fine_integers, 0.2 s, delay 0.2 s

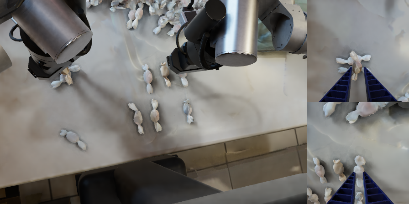R 290 -97 20, 0 0 -100, 1 -100 0, 18. L 333 193 27, 0 0 -100, 54 -84 0, 28. Camera 177 173 718, 6 -25 -97, -17 -96 24
28953,-9749,1984,-31391,-204,-49,1763,33270,19317,2652,-30121,-8879,9,2803

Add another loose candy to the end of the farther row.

28880,-9823,1306,-31386,-183,-40,2869,33164,19324,2093,-30140,-8779,28,368
